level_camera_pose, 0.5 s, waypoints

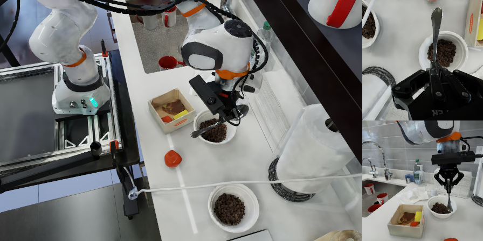R 138 806 536, -1 99 -11, -45 10 89, 7. Camera 942, 0 84 55, 100 0 0
R534701384499599489455510589007

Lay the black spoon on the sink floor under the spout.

R515703438499600499436500577000
